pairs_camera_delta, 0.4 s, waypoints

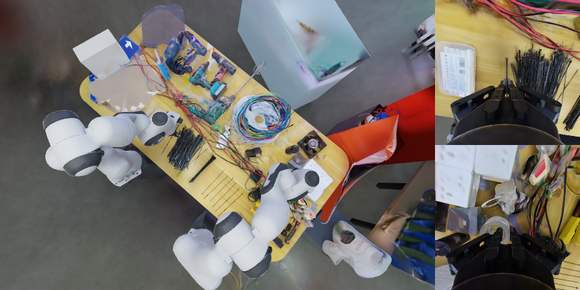R 395 190 1317, -2 14 99, -53 84 -13, 17. L -261 -67 1375, -1 15 99, 88 48 -6, 2. Camera 1406, 1 -15 -99

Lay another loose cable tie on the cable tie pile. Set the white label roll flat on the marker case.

R: position x=+1 y=-2 z=-16 rotation rx=-0.2 ry=+0.1 rz=+0.0 grip=-17 | L: rotation rx=+0.1 ry=+0.0 rz=+0.0 grip=-2
